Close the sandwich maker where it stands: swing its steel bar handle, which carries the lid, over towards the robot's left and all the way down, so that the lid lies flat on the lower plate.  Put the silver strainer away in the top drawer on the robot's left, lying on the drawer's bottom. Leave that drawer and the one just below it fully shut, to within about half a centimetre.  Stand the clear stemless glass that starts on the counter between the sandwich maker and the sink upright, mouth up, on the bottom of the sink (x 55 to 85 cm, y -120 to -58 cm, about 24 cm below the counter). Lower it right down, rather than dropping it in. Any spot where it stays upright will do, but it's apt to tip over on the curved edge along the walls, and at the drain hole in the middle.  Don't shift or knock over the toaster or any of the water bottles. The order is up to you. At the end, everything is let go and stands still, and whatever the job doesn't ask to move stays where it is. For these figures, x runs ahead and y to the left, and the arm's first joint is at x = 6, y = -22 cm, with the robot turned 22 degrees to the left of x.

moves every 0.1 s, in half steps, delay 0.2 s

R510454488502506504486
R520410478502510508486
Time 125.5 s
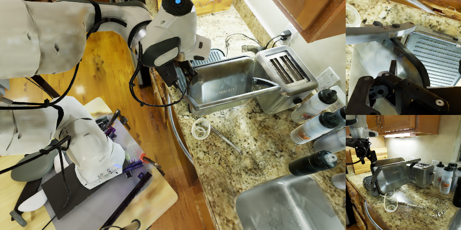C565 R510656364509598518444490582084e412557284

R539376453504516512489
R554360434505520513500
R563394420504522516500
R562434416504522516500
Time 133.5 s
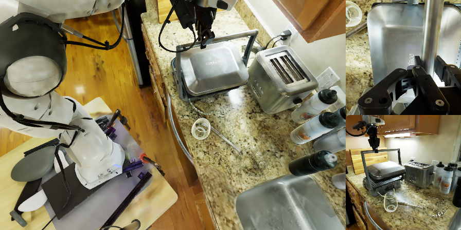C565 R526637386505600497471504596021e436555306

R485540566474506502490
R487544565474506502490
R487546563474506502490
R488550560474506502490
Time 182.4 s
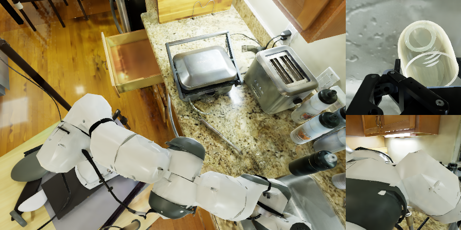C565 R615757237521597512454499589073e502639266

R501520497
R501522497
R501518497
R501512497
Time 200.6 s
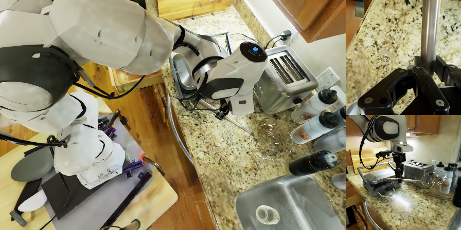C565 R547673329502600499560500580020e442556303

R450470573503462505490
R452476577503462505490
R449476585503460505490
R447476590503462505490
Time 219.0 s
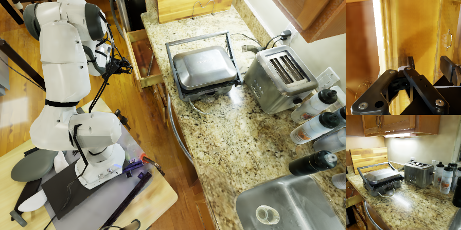C565 R433749445564574521430568478039e420603372

R585538526505502475500
R589540528505502475500
R597542531505502470500
R578536525503502476500
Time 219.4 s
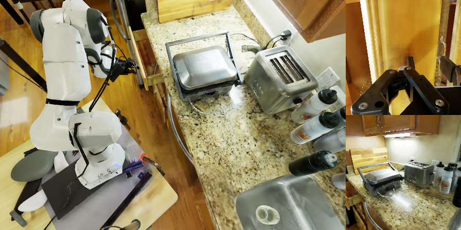C565 R442752448571567523436574481039e419608374

R585536526504502478500
R591534527505500479500
R585530526503500480500
R589524524501502484500
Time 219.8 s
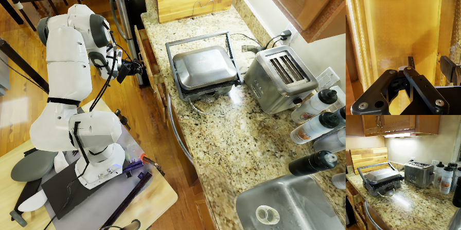C565 R453756451577559525443580483039e419615376

R583520522499502489500
R574516521498502492500
R565516516
R557516514
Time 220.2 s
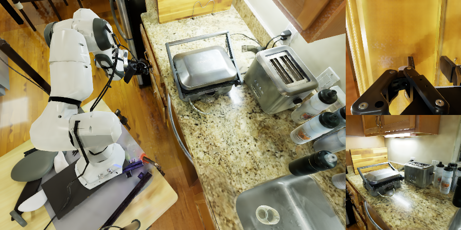C565 R463757455580554526448584485039e421620378

R543516509
R538516508
R535516507
R535516507494498501500
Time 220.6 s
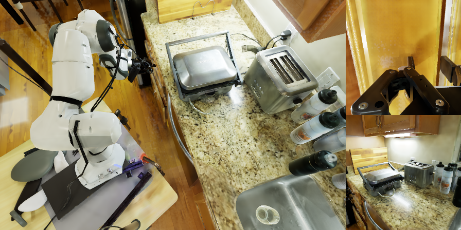C565 R468757457581553526449585487039e423621378

R538516508494498501500
R540516508494498501500
R542516508493498499500
R538516508493498499500
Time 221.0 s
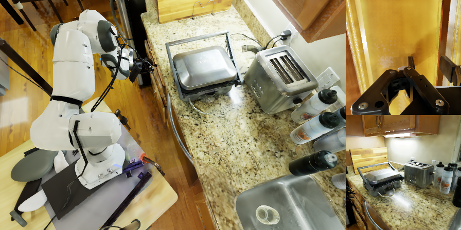C565 R470757457581553526449585487039e424622378

R531516504493498499500
R526516502493498499500
R521516501493498499500
R519516502493498499500
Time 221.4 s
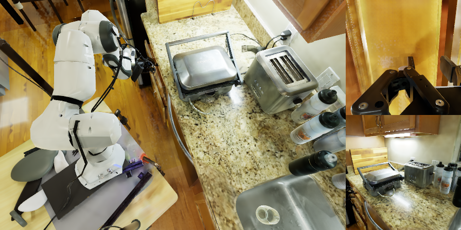C565 R473757458581553526449585487039e425622378

R519516502493498499500
R518516500493498499500
R515514499
R512510498
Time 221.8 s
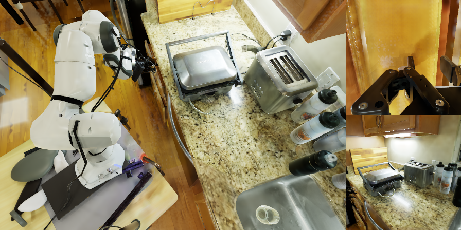C565 R474758458581553526449585485039e425623378

R513506500
R513504500
R513504500
R513502500
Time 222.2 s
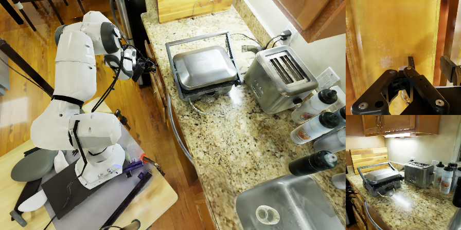C565 R474759458581553526449585484039e426624379

R513502500
R512502498
R513502500
R513502500
R512502498
R512502498
R484508490
R457512482
R428516474
R428514474
R425530473
R429548471503504496500
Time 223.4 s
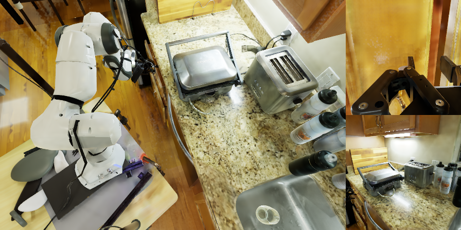C565 R471761457580554526449584483039e425625379

R435562470503506496500
R451578476504508498500
R466590482505508497500
R478596489505508497500
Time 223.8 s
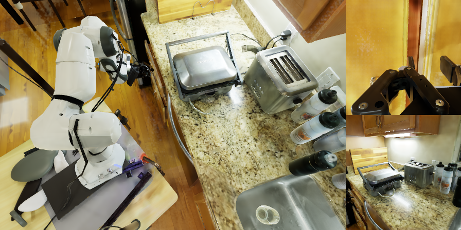C565 R463767455579555527449584480039e422630379

R483574493505508497500
R495560498505508497500
R504550503505508497500
R512530505505508497500
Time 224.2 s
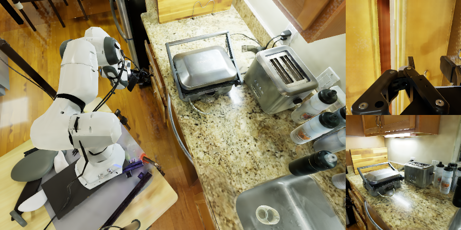C565 R462780454580555526449584480039e422641379

R516518505504508498500
R517508502504506498500
R515502503
R515498503
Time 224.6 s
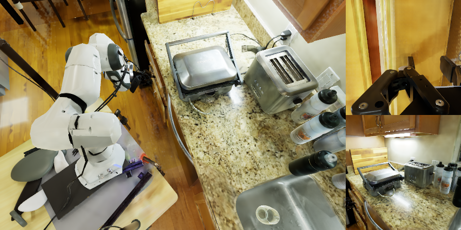C565 R465785455580554526449584483039e423648379

R521498505
R525498505
R528498506
R528498506
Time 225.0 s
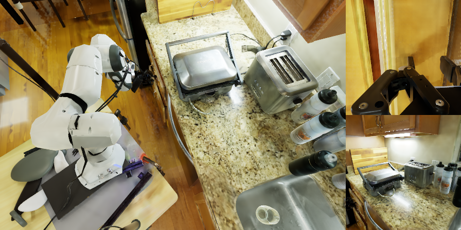C565 R468785456581553526449585484039e424649378

R525498505
R520500503
R517500502
R515500503
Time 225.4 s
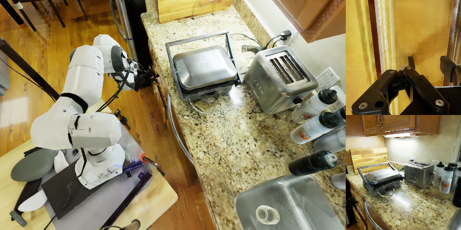C565 R472785457581553525449585484039e426650378

R515500503
R510500502
R510500502
R510500502
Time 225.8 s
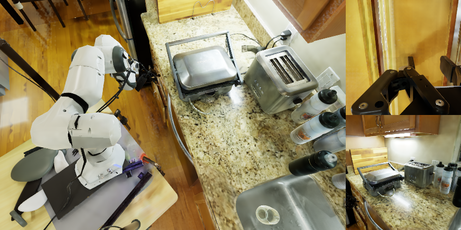C565 R474785458581553525449585484039e427650378

R510500502
R510500502
R510500502
R510500502
R510500502
R510500502
R510500502
R510500502
R510500502
R510500502
R510500502
R483486498
R459470494
R446464492
R422450488
R408444478
R407440469
R428448465
R440452461497506499500
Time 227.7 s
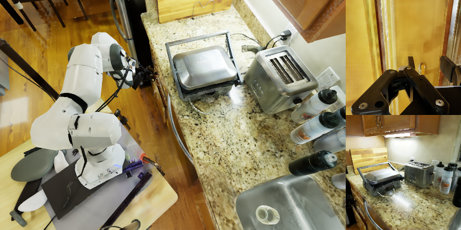C565 R467782460580553527449584484039e425647379

R449458459497508499500
R452462459499508498500
R453464461499508498500
R454466463499506498500
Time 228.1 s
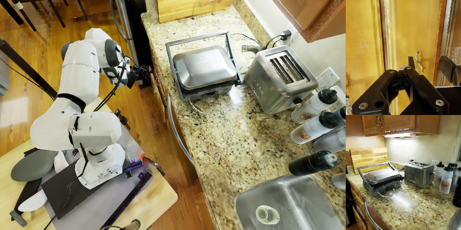C565 R460778460580554528449584483039e421643379

R457466464499506498500
R461466464499506498500
R461466464499508498500
R461468464501508497500
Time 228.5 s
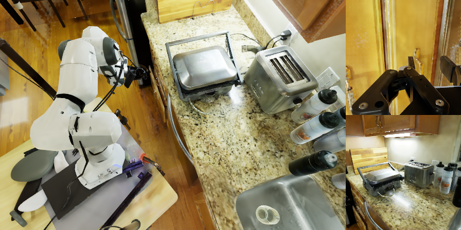C565 R457776459580554528449584482039e420640379

R466470466501508497500
R469474466501506497500
R474478466501506497500
R478478466499508498500
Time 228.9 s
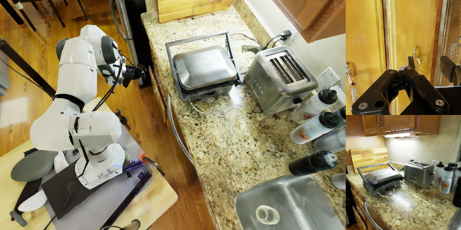C565 R455774459580554527449584483039e419639379

R479478468501508497500
R477478469501508497500
R479482473
R484488474
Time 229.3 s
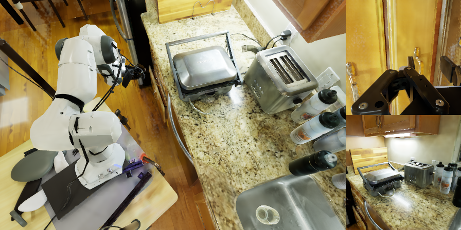C565 R454773458580553526449585483039e418638379

R494496480
R503502487
R507504496
R505504502
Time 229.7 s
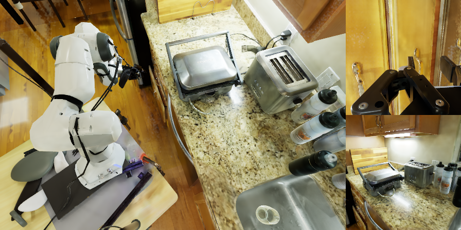C565 R451771455581552525450585484039e416635379

R505504506
R505504506
R504504507
R501504506
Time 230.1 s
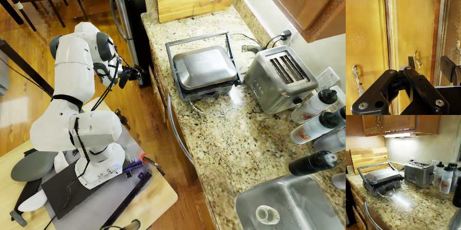C565 R451771454582552524450585484039e416635379

R499504507
R497504508
R497504506
R498504505
R497506504
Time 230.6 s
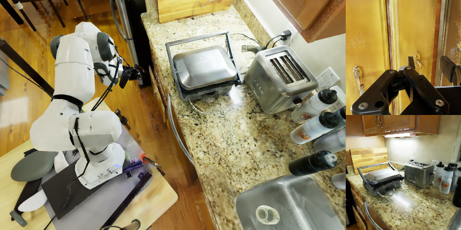C565 R452771454582552524450585485039e417635379

R496506502
R498506501
R498506501
R498506501
R498506501
R499504503
hold
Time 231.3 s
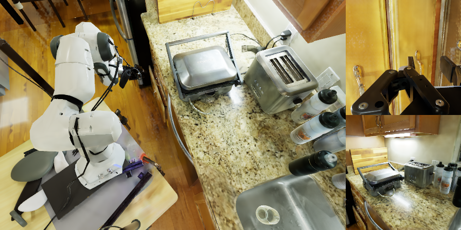C565 R452771454582553524450585485039e417635379

hold
hold
hold
hold
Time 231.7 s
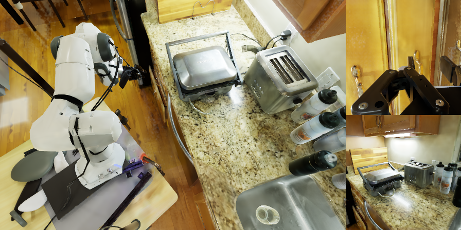C565 R451771455581553525450585485039e417635379

hold
hold
hold
hold
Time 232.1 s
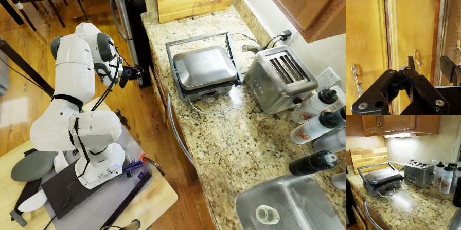C565 R451771455581553525450585485039e417635379

done
